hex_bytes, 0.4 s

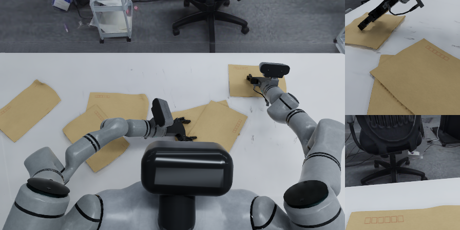R 361 927 638, 5 64 77, 100 1 -7, 64. L 64 925 398, 76 60 24, 30 0 -96, 64. Camera 944, 0 89 45, 100 0 0

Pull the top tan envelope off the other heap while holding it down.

8CD8057458007F97FC0008EE7FD73D7FF8007FB000
